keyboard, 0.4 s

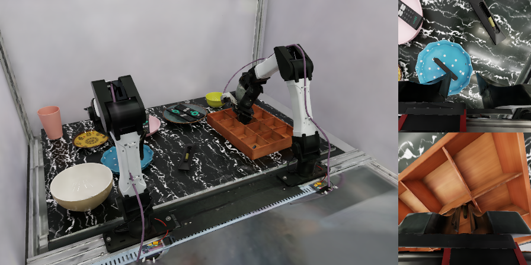R 191 683 1236, -46 89 0, -2 0 100, 20. L -230 623 923, 49 71 52, 74 -2 -67, 65. Camera 705, 0 51 86, 100 0 0

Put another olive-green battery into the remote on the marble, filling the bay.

R> a2 r4 w3 i1 x20
